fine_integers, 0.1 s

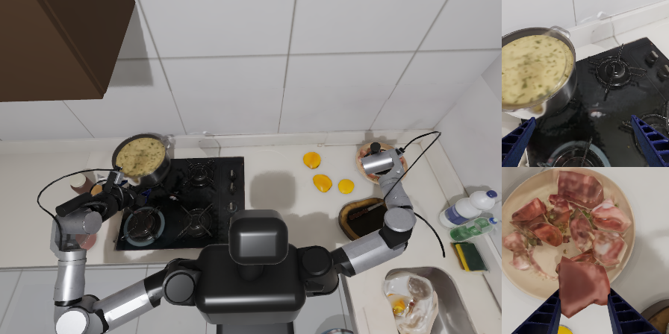R 460 -613 121, 35 -47 -81, -84 -54 -6, 45. L 346 423 282, 75 -29 -59, -37 -93 -2, 103. Camera -128 -6 1214, 50 -1 -86, -3 -100 -1
45950,-61258,12056,24223,-13591,8176,4464,34552,42337,28191,26230,-5251,13355,10340

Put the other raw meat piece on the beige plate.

51535,-60725,11494,25442,-10352,9523,3851,34552,42337,28191,26230,-5251,13355,10340
